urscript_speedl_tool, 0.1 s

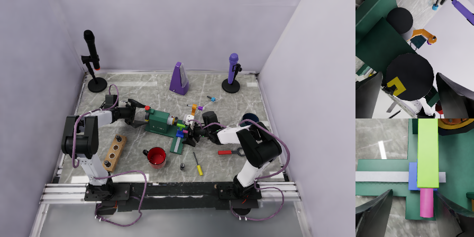R 70 942 443, -84 52 17, 23 5 97, 63. L -136 871 530, 79 50 35, 17 -73 66, 83. Camera 978, 3 86 51, 100 -3 0

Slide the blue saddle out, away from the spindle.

speedl(in_tool([0.000, 0.000, 0.000, -0.02, 0.01, 0.04]), a=5) # right
rq_move(74) # right
speedl(in_tool([-0.003, 0.004, 0.001, 0.00, 0.00, 0.00]), a=5) # left
rq_move(15) # left
